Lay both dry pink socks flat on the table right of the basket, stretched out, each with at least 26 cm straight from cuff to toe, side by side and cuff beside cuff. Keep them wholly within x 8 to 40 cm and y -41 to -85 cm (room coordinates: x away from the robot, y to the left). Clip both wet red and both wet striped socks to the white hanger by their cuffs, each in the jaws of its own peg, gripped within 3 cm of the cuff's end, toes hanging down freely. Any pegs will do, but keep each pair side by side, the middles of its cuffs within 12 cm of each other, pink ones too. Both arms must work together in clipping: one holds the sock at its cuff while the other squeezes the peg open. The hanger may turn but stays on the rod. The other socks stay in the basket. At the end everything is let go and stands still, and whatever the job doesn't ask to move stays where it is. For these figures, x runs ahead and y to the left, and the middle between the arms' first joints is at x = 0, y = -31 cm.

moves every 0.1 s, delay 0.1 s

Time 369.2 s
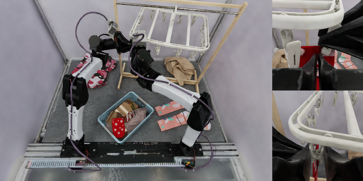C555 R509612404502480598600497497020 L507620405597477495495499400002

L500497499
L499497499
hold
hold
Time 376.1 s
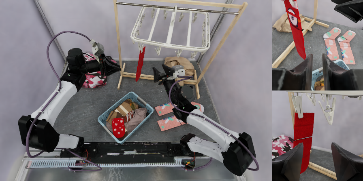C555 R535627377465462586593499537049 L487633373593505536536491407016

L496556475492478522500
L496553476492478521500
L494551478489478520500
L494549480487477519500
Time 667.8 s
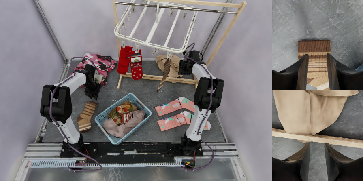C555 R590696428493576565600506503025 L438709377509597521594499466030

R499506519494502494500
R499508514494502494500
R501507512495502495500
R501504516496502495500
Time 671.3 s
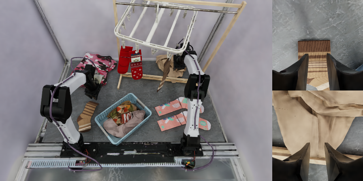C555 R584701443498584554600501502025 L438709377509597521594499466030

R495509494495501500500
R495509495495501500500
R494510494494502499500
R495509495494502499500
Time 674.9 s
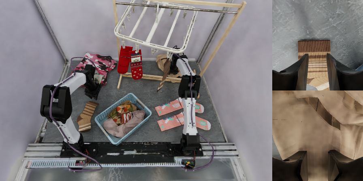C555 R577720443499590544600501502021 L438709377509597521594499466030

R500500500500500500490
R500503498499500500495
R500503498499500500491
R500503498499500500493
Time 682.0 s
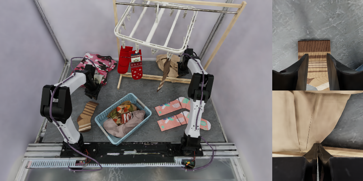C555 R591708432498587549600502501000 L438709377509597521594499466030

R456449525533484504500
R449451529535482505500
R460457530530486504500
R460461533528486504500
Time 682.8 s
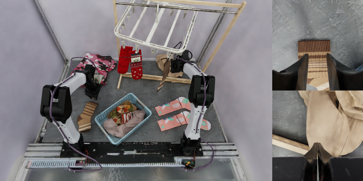C555 R571699437480569570597504524000 L438709377509597521594499466030

R460478531519488504500
R457485533518487504500
R454492535516487504500
R460494534515488504500
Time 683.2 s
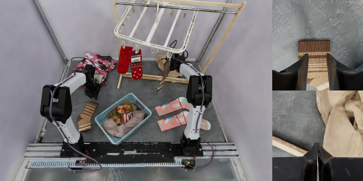C555 R562697441471562573594504534000 L438709377509597521594499466030

R456494536515488504500
R454491538517487505500
R463485537517490505500
R466490539516491505500
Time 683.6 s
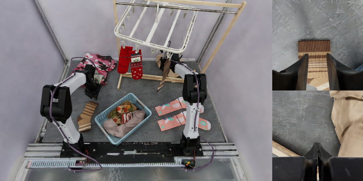C555 R552701447464558572591505542000 L438709377509597521594499466030

R469495539515492504500
R473498545515493504500
R474503545514493504500
R476504541513494504500
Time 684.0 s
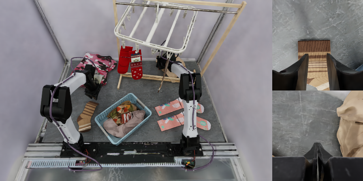C555 R547705455460555573589505546000 L438709377509597521594499466030

R478501537513495504500
R479497533512495503500
R481491527512495503500
R482489525512495503500
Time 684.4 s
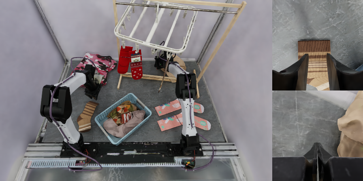C555 R545710463458553574588504547000 L438709377509597521594499466030

R483491520510496503500
R484493520510496503500
R484497519509496503500
R484498518508496502500
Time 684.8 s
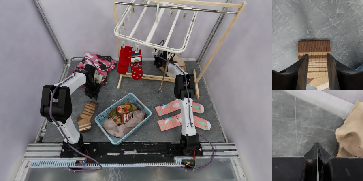C555 R545710465457551575588504548000 L438709377509597521594499466030

R483498518508496502500
R484497516508496502500
R485496513508496502500
R486495510507496502500
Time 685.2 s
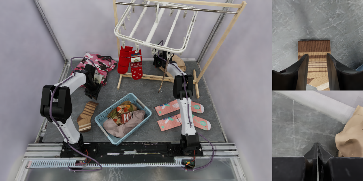C555 R544712468457550575588503548000 L438709377509597521594499466030

R487493510507496502500
R487492510508496502500
R487492510508496502500
R487493509507497502500
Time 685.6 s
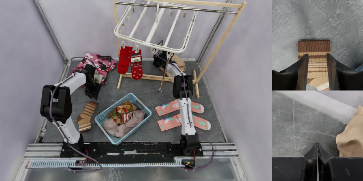C555 R543712468456550575587504549000 L438709377509597521594499466030

R489492510507497502500
R491490509507498502500
R495489507506499501500
R499490506505500501500
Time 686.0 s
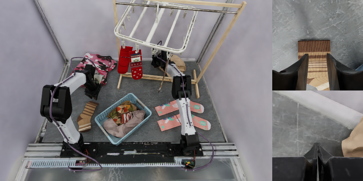C555 R540712469454547575586503551000 L438709377509597521594499466030

R501493504503500501500
R502495502
R502498500
R502499500
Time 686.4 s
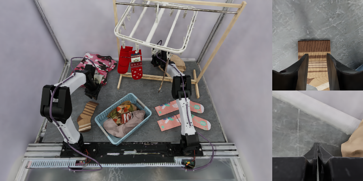C555 R540710471453544577586502551000 L438709377509597521594499466030

R502500500
R502500500
R502500500
R502501499
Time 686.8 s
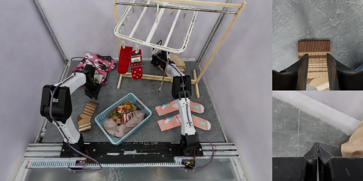C555 R540710471453543577586502552000 L438709377509597521594499466030

R503501499
R502502499
R502502499
R502502499
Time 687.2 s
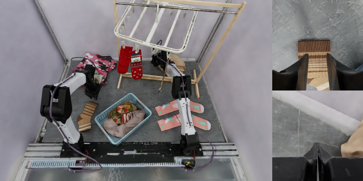C555 R540710471453543577586502552000 L438709377509597521594499466030

R502502499
R502502499
R502501499
R501502499
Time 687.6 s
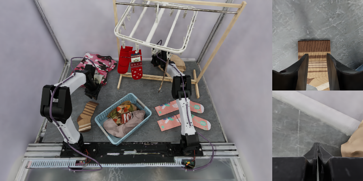C555 R540710471453544577586502552000 L438709377509597521594499466030

R501502499
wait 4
R507503499
R514506499
R520507498
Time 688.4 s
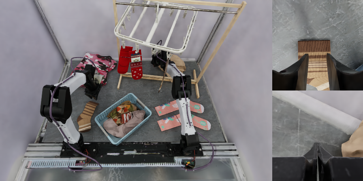C555 R540711470453545576586503552000 L438709377509597521594499466030

R525507498501501500500
R524498499503502500500
R523489501505502499500
R523481502506503499500
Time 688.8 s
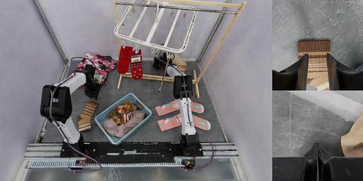C555 R545718468453548574586506551000 L438709377509597521594499466030

R524479502506504499500
R525479502506504499500
R525479502506505499500
R525479502506505499500
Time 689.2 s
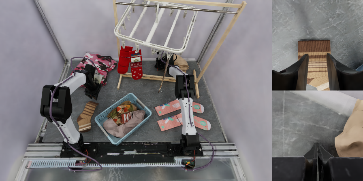C555 R549718467454548575587505549000 L438709377509597521594499466030

R525479502506505499500
R524479502506505499500
R523479503506505499500
R521479503506505499500
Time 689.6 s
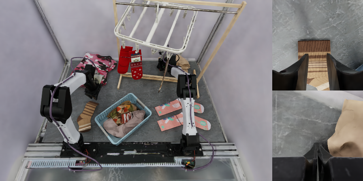C555 R554718466457547577588505547000 L438709377509597521594499466030

R520479504505504499500
R520479503505504499500
R520479503505505498500
R518480502505504498500
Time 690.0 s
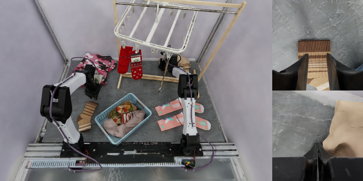C555 R557718465458547577589505545000 L438709377509597521594499466030

R515479503505504499500
R512479504506503499500
R511479504506503499500
R510479504506503499500
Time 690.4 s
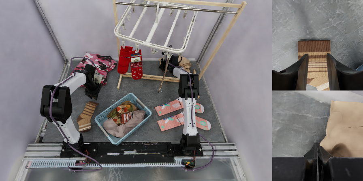C555 R558718465459547578589505544000 L438709377509597521594499466030

R510479504505503499500
R510479505505503499500
R507483505505502499500
R504490503503501499500
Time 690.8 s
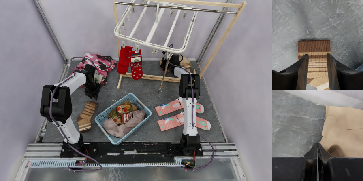C555 R561713466461545580590503543000 L438709377509597521594499466030

hold
R498505500
R498505500
R498505499
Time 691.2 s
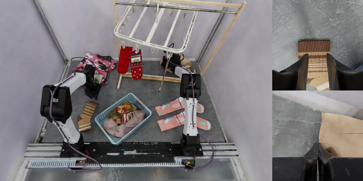C555 R561711466461544581591502542000 L438709377509597521594499466030

R498505499
R498505499
R498505500
R498505500
R498504500
R498504500
R499504500
R499504500
R500504500
R499504500
R500504500
R500504500
R500504500
R496495498
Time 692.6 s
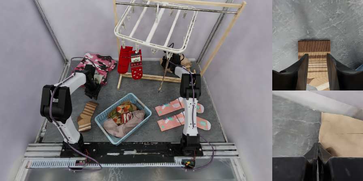C555 R561711466461544581591502542000 L438709377509597521594499466030

R491486496
R491473494500502500500
R491460493500504500500
R492444492501506500500
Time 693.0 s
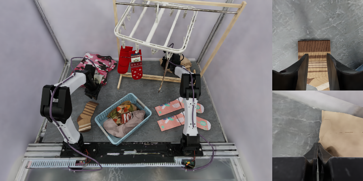C555 R561713465463546581591502541000 L438709377509597521594499466030

R494429492502507501500
R495418492504508502500
R495430494505506503500
R495434493504506503500
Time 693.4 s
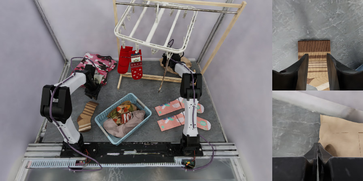C555 R562702465469547583594500535000 L438709377509597521594499466030

R497441491502507503500
R499441489500508502500
R513448490500510502500
R526453492502512503500
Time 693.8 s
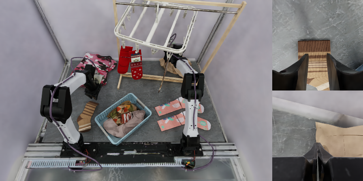C555 R564690464476547585596499528000 L438709377509597521594499466030

R527463493502510503500
R535472495502511503500
R545478496501513502500
R539480495501512502500
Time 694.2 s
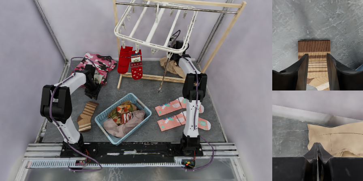C555 R572685464483546587598499519000 L438709377509597521594499466030

R540479495502512502500
R540477495502512503500
R534477495502510503500
R536477495503511503500
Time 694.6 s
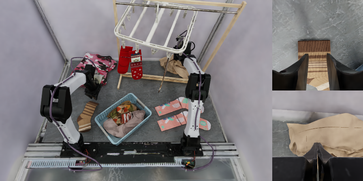C555 R584686464493547588600499508000 L438709377509597521594499466030

R541477497503512502500
R533476497503510502500
R535480500503511502500
R536486504502512502500
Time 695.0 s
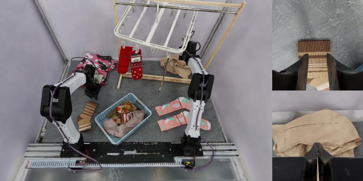C555 R596685464502547588600499498000 L438709377509597521594499466030

R526489503501509503500
R526501505499509503500
R524516504496509503500
R522523505495508503500
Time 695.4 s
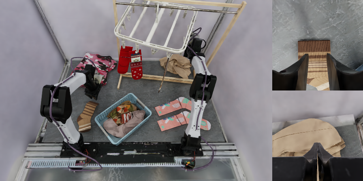C555 R603679466509543590600498491000 L438709377509597521594499466030

R516522502495507503500
R514516500496506503500
R512509500498506503500
R511504502499505503500
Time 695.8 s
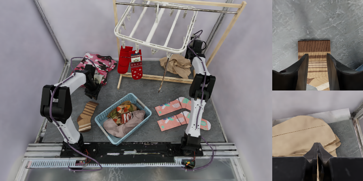C555 R609686467514547587599498485000 L438709377509597521594499466030

R511505503499505503500
R511508502498505503500
R511511501498505502500
R510511500497505502500
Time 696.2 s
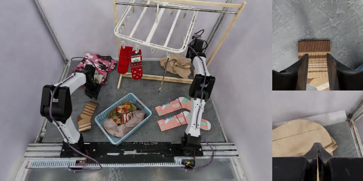C555 R612686468517547587598499482000 L438709377509597521594499466030

R509510500498504502500
R507506500498503503500
R505505498499503503500
R503503498499502503500
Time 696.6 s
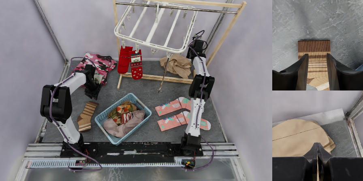C555 R613687469518548586598498480000 L438709377509597521594499466030

R502503498499502503500
R501503498499502502500
R501503498499502502500
R501503498
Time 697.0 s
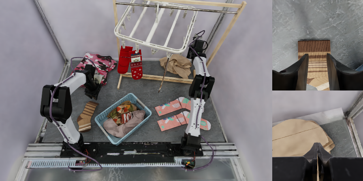C555 R614688468519548585598499479000 L438709377509597521594499466030

R501502499
R501502499
R501502499
hold
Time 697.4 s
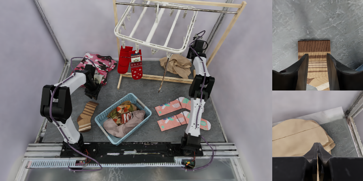C555 R614688468519549585598500478000 L438709377509597521594499466030

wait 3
R493502505501497500500
R486503511502495500500
R481504516504494500500
R479503518504493499500
R476501517504493500500
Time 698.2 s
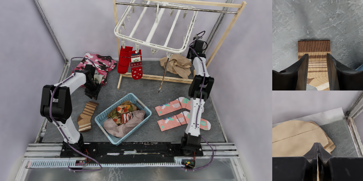C555 R614691470519549585597500478000 L438709377509597521594499466030

R476494515505493499500
R474491512505493499500
R475492510504493499500
R477492512504493499500
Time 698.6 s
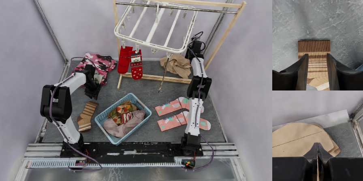C555 R611691473517547586598501480000 L438709377509597521594499466030

R478493513505493499500
R478495512504492499500
R477499509502492499500
R479497508502493499500
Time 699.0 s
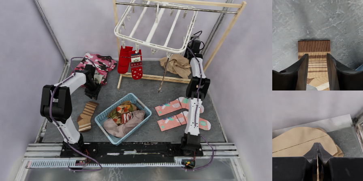C555 R610690475516544588598501481000 L438709377509597521594499466030

R480497506502494499500
R482498503501494499500
R483497503501494499500
R483497503501495499500
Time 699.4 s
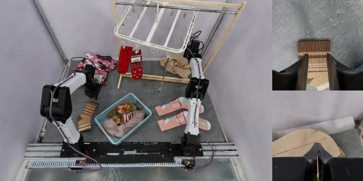C555 R609691476515544589598501483000 L438709377509597521594499466030

R484497503501495499500
R485497503501495499500
R489497502501496499500
R495497501
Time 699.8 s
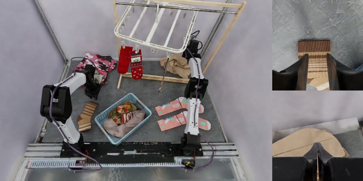C555 R605691477511544589599501487000 L438709377509597521594499466030

R501497501
R504497501
R504497500
R504497500
R504497500
R504498500
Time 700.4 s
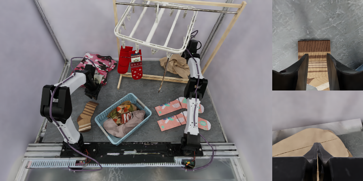C555 R604690477510543590599500488000 L438709377509597521594499466030

R504498500
R504499500
R503499500
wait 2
R500502500
R500505500
R500506500
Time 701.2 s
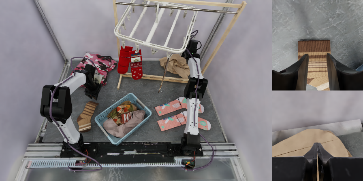C555 R604691477510543590599500488000 L438709377509597521594499466030

R501508499
R501501500
R501496500
R501491500503501500500
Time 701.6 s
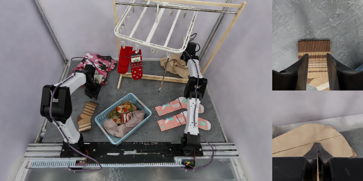C555 R604699477510546588599500488000 L438709377509597521594499466030

R501488501504501500500
R501484501504501500500
R501487500504501500500
R501489499503500500500
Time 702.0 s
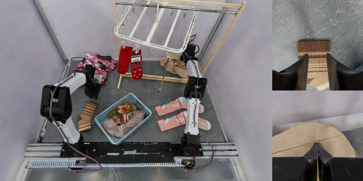C555 R604700477510545589599500488000 L438709377509597521594499466030

R500491498
R500493498
R501496498
R501496497
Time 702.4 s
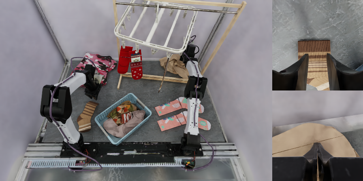C555 R604700478510543590599500488000 L438709377509597521594499466030

R501499497
R500500500
R500500500500500500500
hold
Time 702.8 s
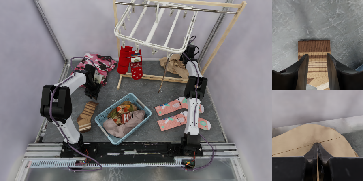C555 R604700478510542590599500488000 L438709377509597521594499466030

hold
R500503498
R500506497
R500509496
R500511494
R500512492
